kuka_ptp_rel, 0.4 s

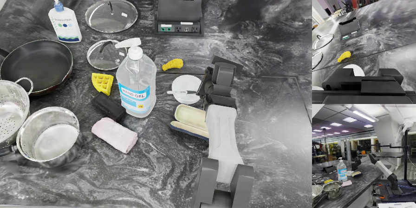R joints -40 142 119 -11 -7 13, 522 -396 52, 71 -44 -55, -64 -73 -24, 20. Camera 152 1 757, 47 -26 -84, -47 -88 1

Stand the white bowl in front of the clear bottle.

PTP_REL {A1 -0.07, A2 -0.02, A3 -0.10, A4 -0.01, A5 -0.23, A6 0.09}
GRIP(0.0)
